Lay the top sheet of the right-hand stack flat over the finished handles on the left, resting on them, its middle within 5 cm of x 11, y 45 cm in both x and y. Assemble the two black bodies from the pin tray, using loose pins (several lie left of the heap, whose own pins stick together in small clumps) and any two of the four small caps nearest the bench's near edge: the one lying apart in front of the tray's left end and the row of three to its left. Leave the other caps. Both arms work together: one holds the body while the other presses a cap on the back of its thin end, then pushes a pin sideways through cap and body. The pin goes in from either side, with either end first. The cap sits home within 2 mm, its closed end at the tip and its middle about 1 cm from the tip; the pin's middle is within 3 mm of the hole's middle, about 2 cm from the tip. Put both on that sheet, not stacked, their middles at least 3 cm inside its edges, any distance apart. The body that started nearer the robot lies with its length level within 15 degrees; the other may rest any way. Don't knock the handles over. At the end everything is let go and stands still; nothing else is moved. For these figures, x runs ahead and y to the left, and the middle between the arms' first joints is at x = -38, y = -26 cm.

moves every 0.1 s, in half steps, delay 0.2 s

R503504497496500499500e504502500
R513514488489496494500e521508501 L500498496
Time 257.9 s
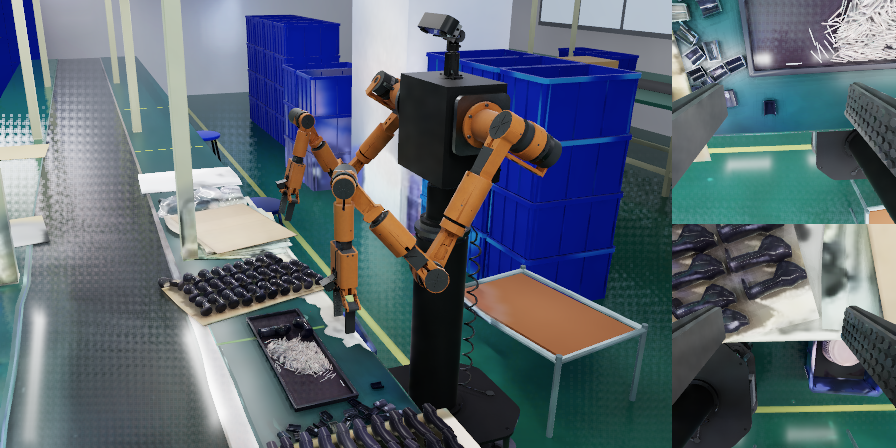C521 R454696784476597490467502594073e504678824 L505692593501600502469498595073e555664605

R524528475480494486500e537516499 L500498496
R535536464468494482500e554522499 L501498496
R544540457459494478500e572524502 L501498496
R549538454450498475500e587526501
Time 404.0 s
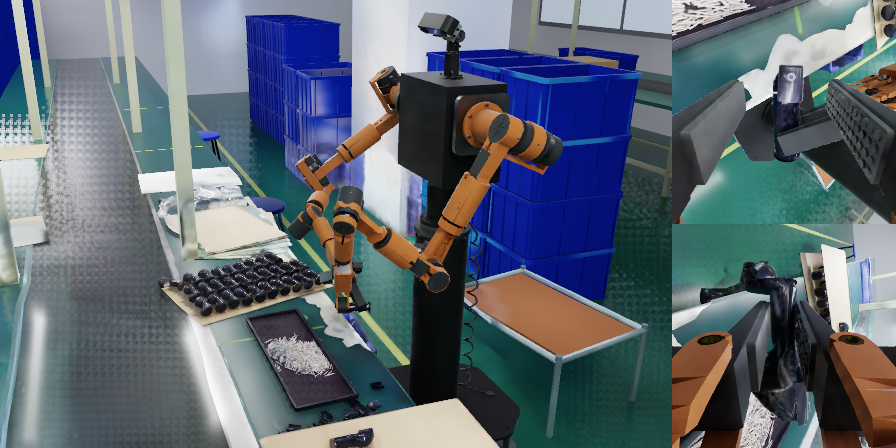C521 R516703640539548421496415447017e486665783 L503696636498582557496443582053e558672622

hold
hold
hold
L504514506490500498500e504506506
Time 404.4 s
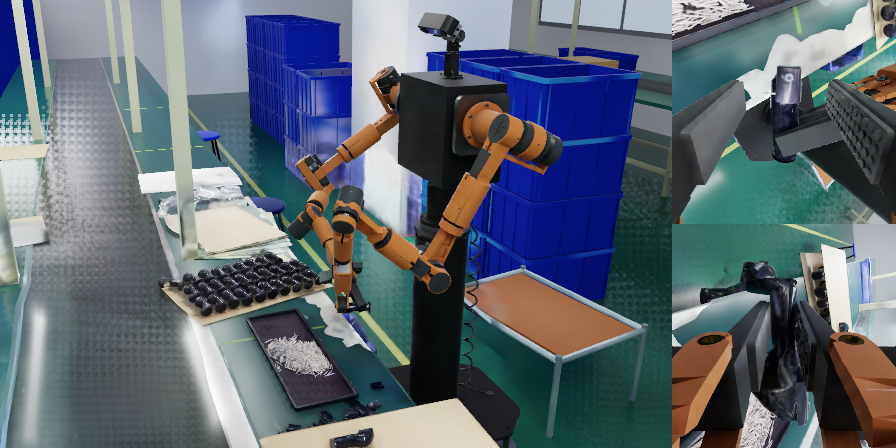C521 R516703640539548421496415447017e486665783 L503696637498582557496443582053e559672622

L507540520474500496500e515516523
L509552533465500497500e523522534
L506536530472502500500e519518529
L503516514489502500500e508508514
L501504503
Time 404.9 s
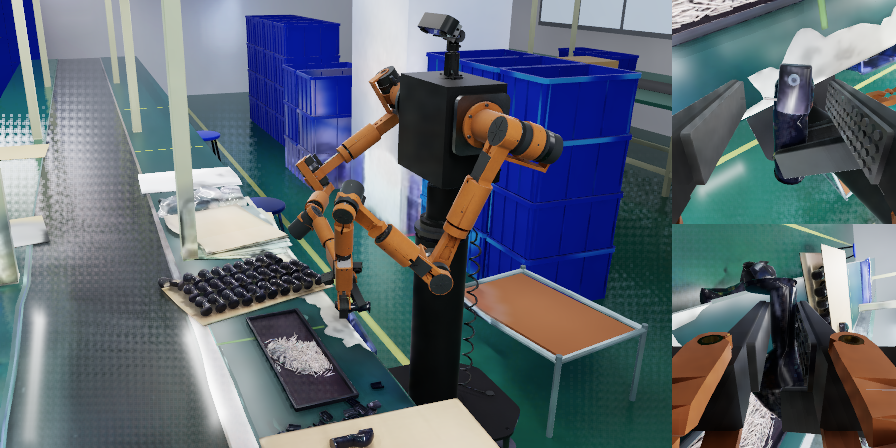C521 R516703640539548421496415447017e486665783 L505705642500592539496461592053e562675626

hold
hold
hold
L500500500500500500461
L500500500500500500461
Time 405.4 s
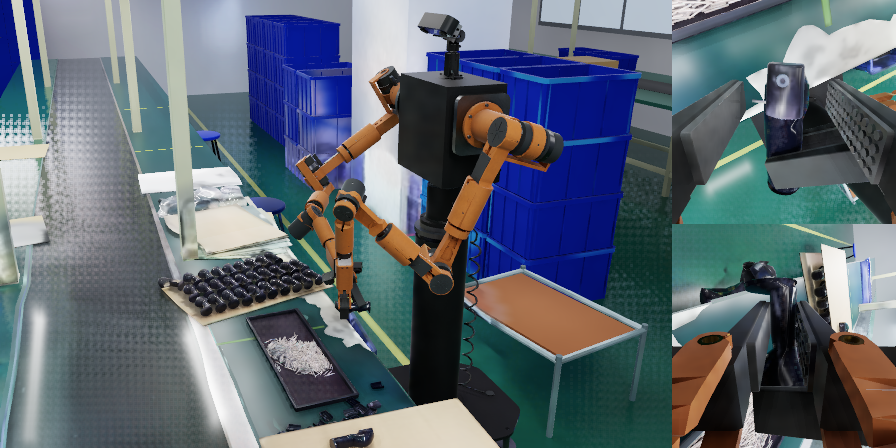C521 R516703640539548421496415447017e486665783 L505705642500593538496462593053e562676627

L500500500500500500472
L500500500500500500487
L500500500500500500487
L500500500500500500487
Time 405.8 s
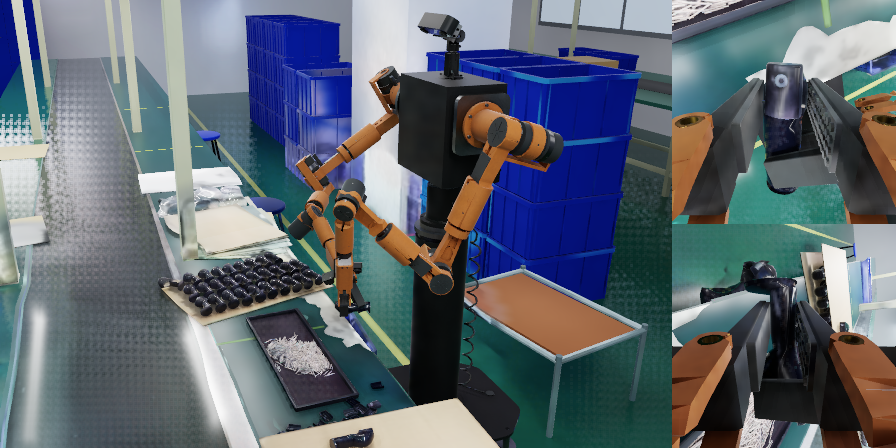C521 R516703640539548421496415447017e486665783 L505705642500593538496462592028e562676627

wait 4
R498500499499498502515
R500500500499498502515
R500500500500500500513
hold
hold
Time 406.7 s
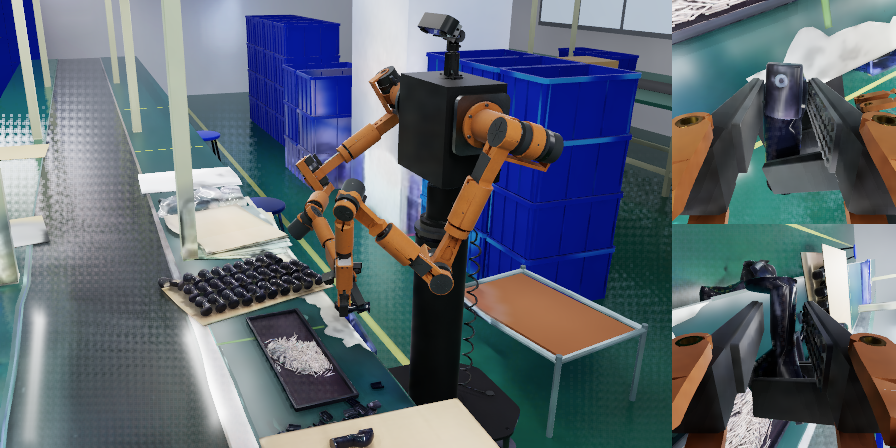C521 R516703640539548421497415447028e486665783 L504705642500593538496462593028e562676627

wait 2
R497496507
R492492514
R492490516e518518513
R492492514e528526511
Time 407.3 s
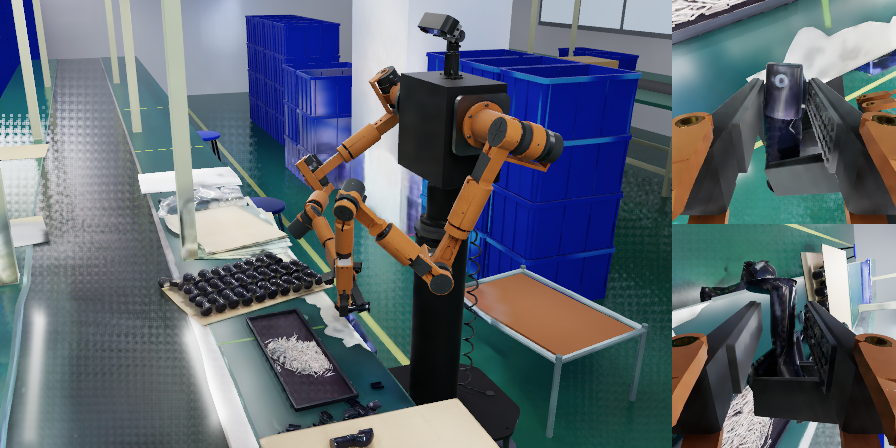C521 R515702641538548421497415447029e486666784 L504705642500593538496462593028e562676627

R495496513
R496496511
R495494509e524518505
R495494509e533524502
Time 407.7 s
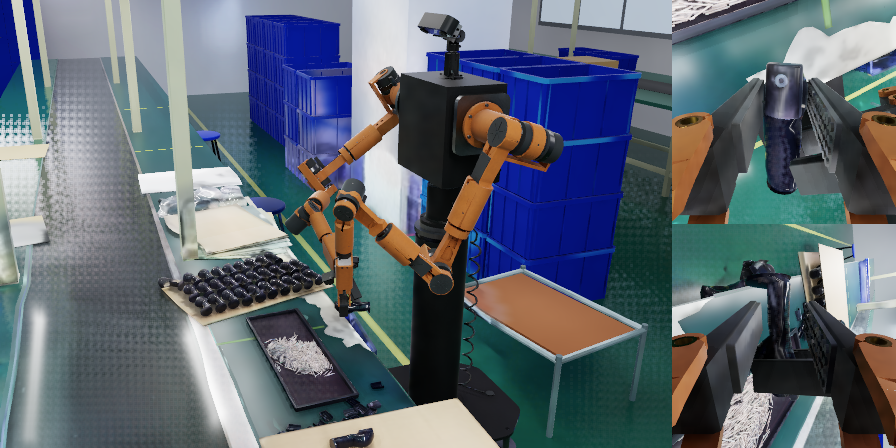C521 R513700644539547421497415447029e489669786 L504705642500593538496462593028e562676627

R495496509
R497496507
R497496507
R497498507e523514500
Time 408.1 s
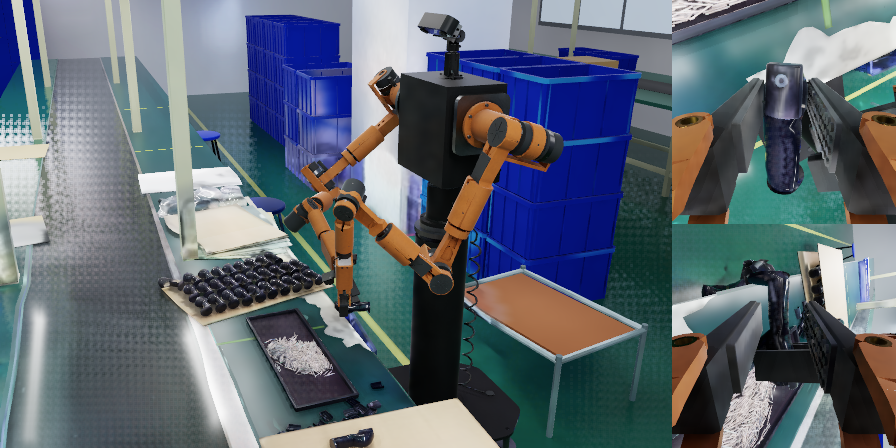C521 R512698645539547421497415447029e492671787 L504705642500593538496462593028e562676627

R498498506e529516498
R498498506
R499498504
R499498504
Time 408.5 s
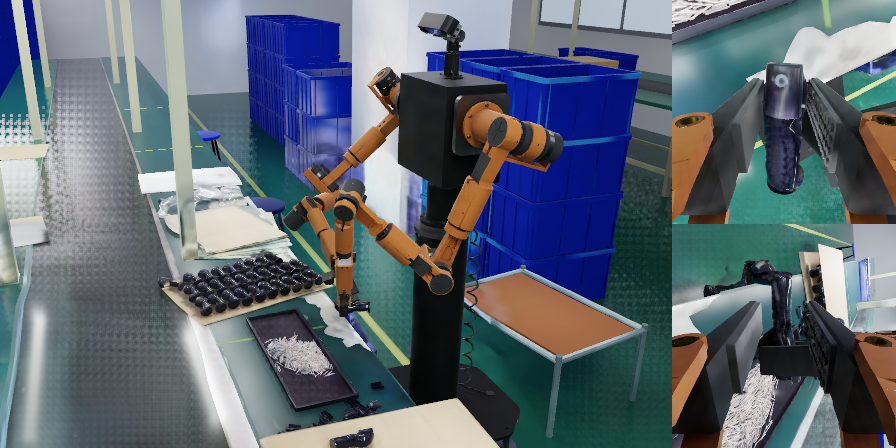C521 R512698647539548421496415447029e495673787 L504705642500593538496462593028e562676627

R499498504
R497498503
R499498504e511506500
R499498504e513508500
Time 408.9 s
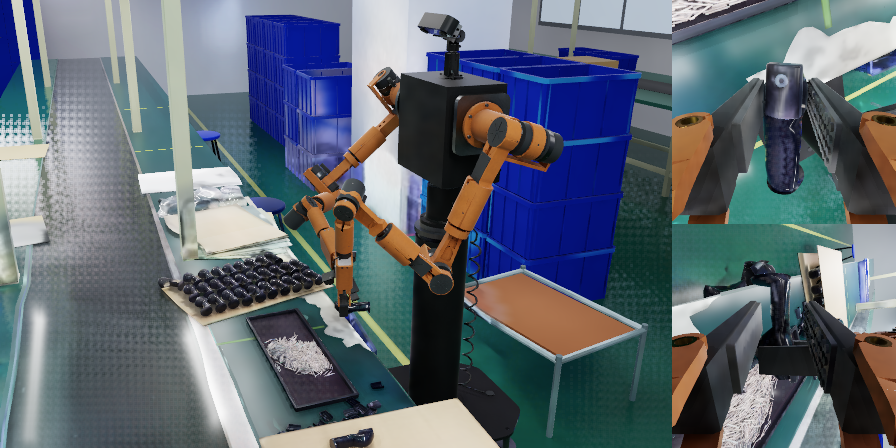C521 R512698648539548421497415447029e495673788 L504705642500593538496462593028e562676627

R499498504
R500498504
R499498504
R499498504
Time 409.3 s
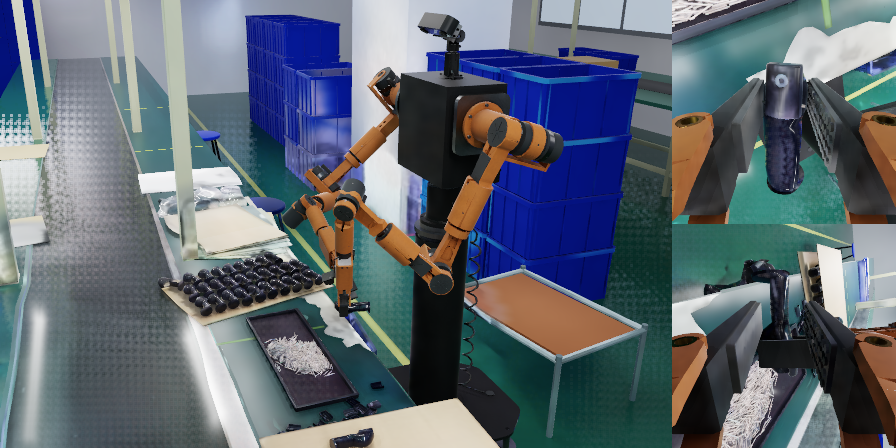C521 R511697648539547421497415447029e496674788 L504705642500593538496462593028e562676627

R499498504
hold
hold
hold
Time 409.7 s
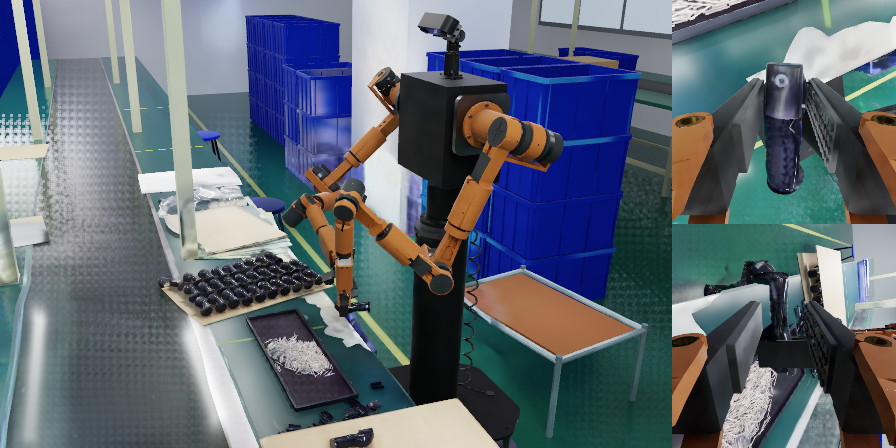C521 R511696649539547421497415447029e496674788 L504705642500593538496462593028e563676626

hold
L499508470494498500490e503500486
L501528385477490498490e512498451
L508540281458480497490e524494409
L532530196443474493490e533484378
L566498144434472488490e542470362
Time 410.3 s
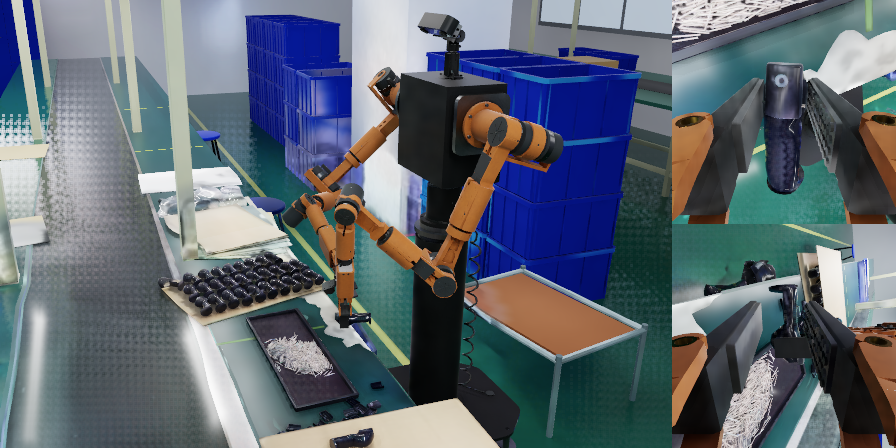C521 R511697649539548421497415447029e496674788 L505710618499598522489478597028e565675617

L548486289460484491490e527478418
L563462295460484491490e529474423
L599430227447482487490e540460400
L610412249450480485490e540456406
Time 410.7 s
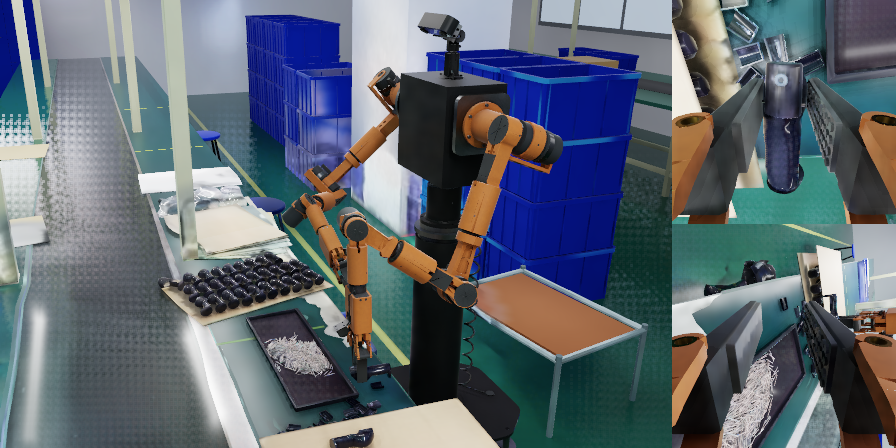C521 R511697649539548421497415447029e496674788 L515709566504599489476512596028e571670597

L573436352469486491490e523470445
L529474445489494496490e508488479
L505496491
hold
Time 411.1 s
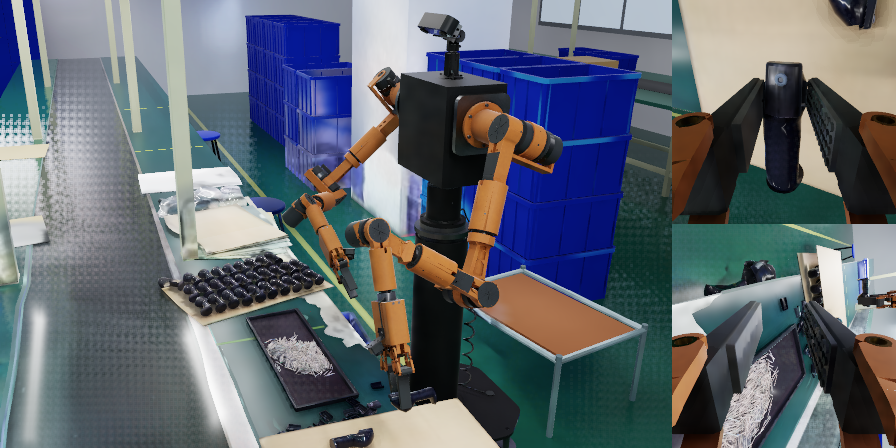C521 R511697649539548421497415447029e496674788 L533695524515591462468541585028e578664582

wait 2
L497534497e510512508
L499598497e531532527
L503610503e535536532
L505558504e519518518
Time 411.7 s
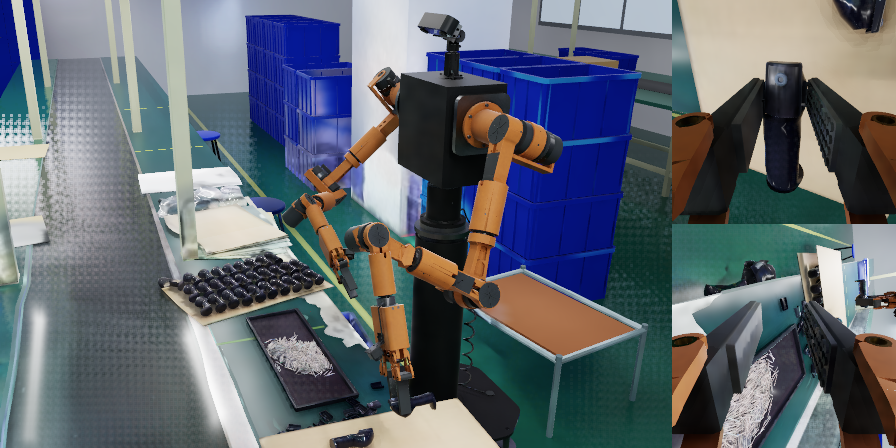C521 R511697649539548421497415447029e496674788 L532701524514591462468541586028e579665583

L502512501
hold
hold
hold
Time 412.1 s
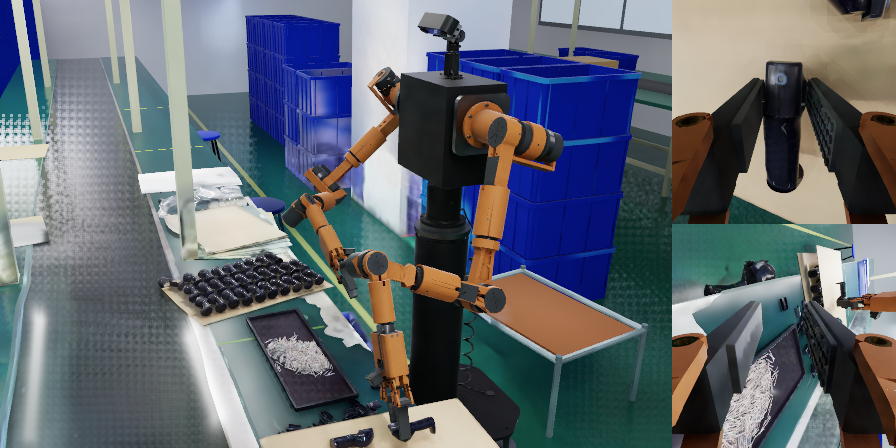C521 R511697649539548421497415447029e496674788 L533713525515591462469540586028e583669587

L500502500
L500504500
L500504500
L500504500
L500504500
L500506500
L500504500
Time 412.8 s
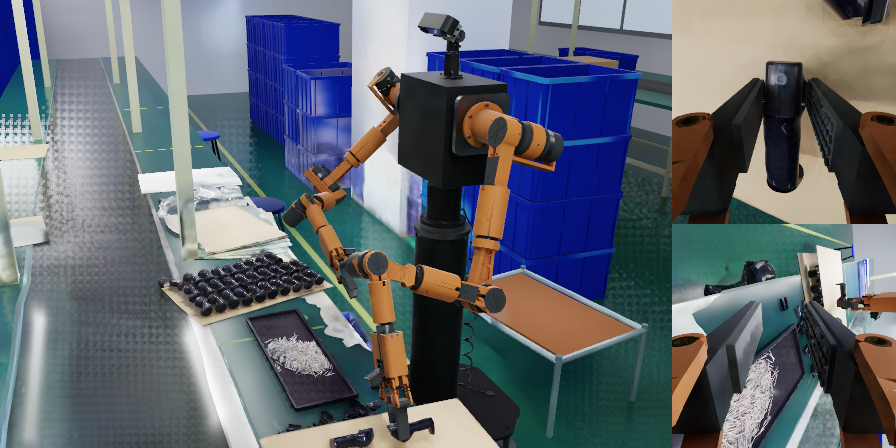C521 R511697649539548421497415447029e496674788 L532713525515591462469541586028e583670587

L500504500
L500504500
L500504500
L499506502
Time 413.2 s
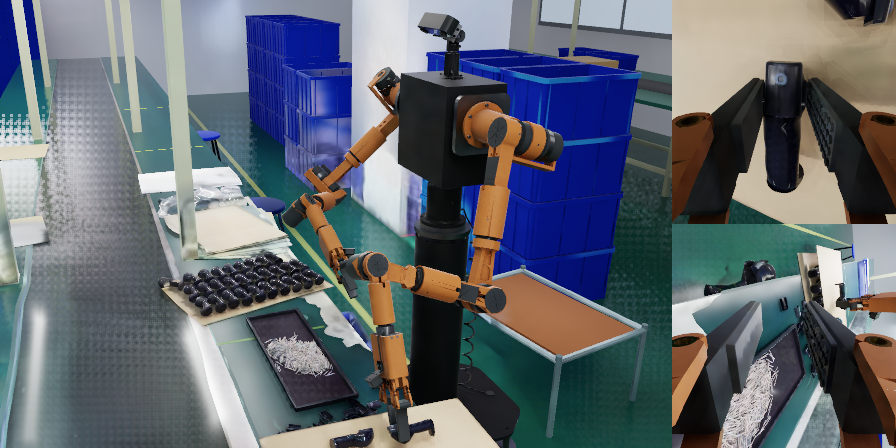C521 R511697649539548421497415447029e496674788 L532714525515591462469541586028e583670587

L499506502
L500504500
L500504500
L500506500
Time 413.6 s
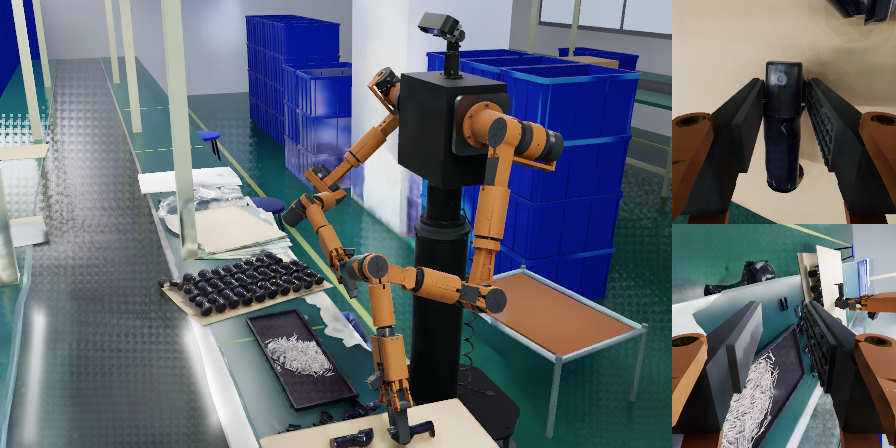C521 R511697649539548421497415447029e496674788 L532715525515591462468541586028e583670587

L500506500
L500506500
L500506500
L500500500
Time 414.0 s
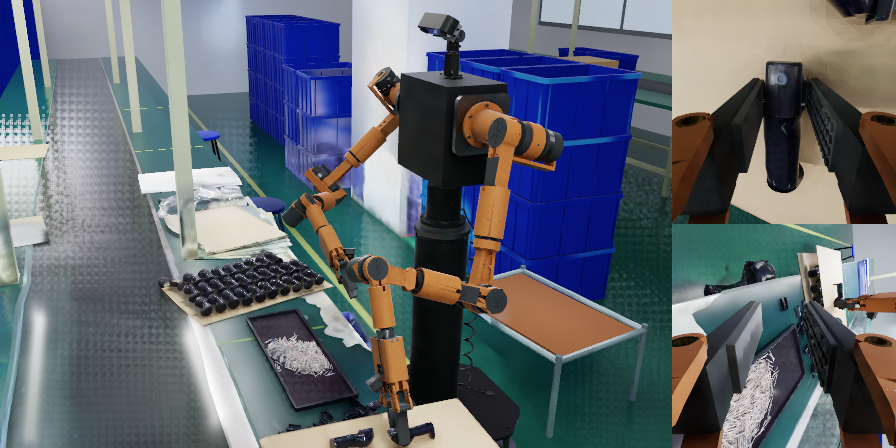C521 R511697649539548421497415447029e496674788 L532716524515591462468541586028e583670587

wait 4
L500498500
L500498500500500500515
L500500500500500500515
L500500500500500500512
hold
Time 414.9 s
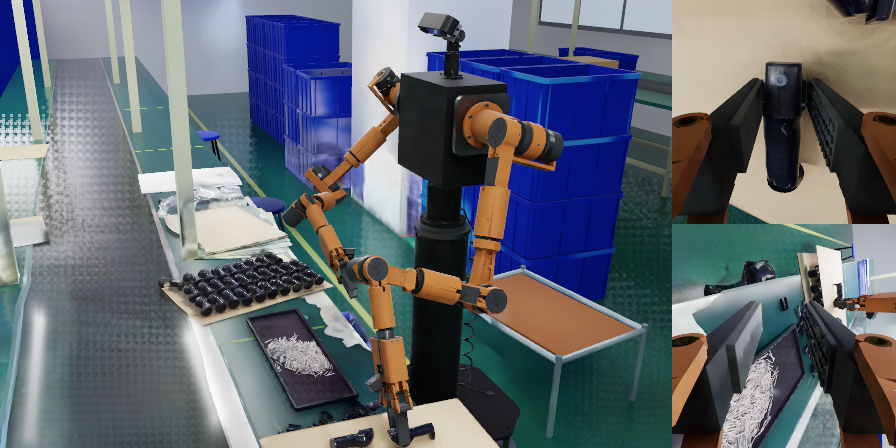C521 R511697649539548421497415447029e496674788 L532716524515591462469541586038e584670587

hold
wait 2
L494464515
L489426530
L482420547500500500492
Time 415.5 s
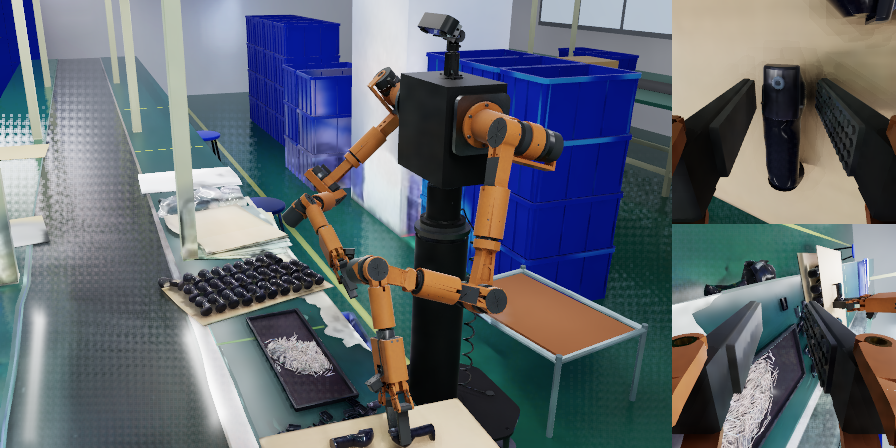C521 R511697649539548421497415447029e496674788 L533713526516591462468541586040e582670588

L476426559500500500492
L485460535500500500494
L495490507
hold
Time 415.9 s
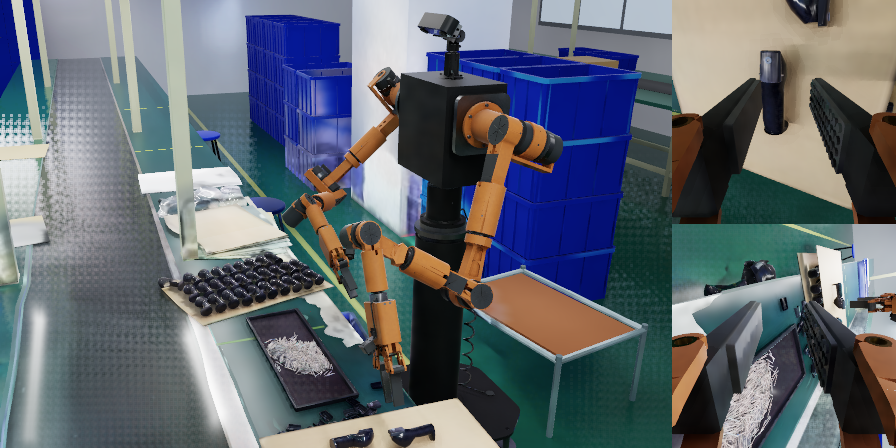C521 R511697649539548421497415447029e496674788 L528699535514591462469541586032e575668588

hold
hold
hold
hold
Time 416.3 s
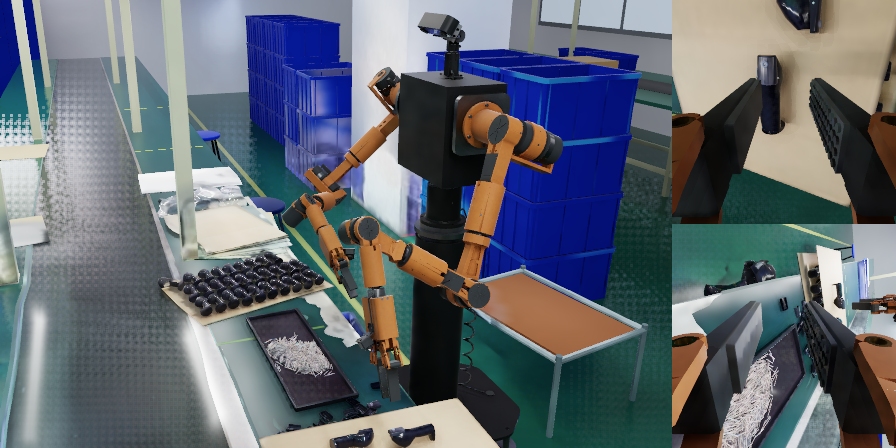C521 R511697649539548421497415447029e496674788 L528699535514591462469541586032e574667588

hold
hold
hold
hold
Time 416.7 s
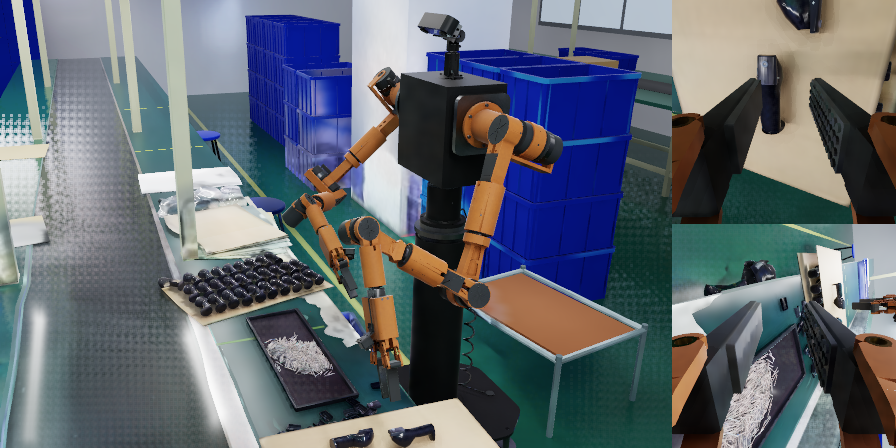C521 R511697649539548421497415447029e496674788 L528699535515591462469541586032e574667588

hold
hold
hold
hold
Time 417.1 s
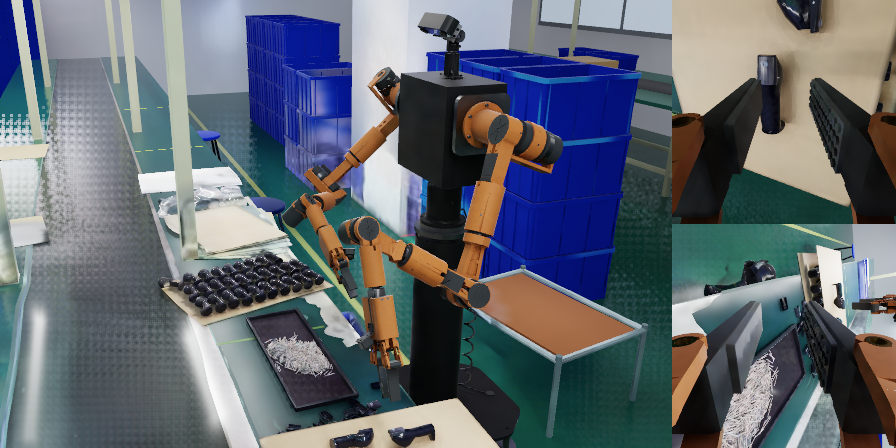C521 R511697649539548421497415447029e496674788 L528699535515591462469541586032e574667588

done
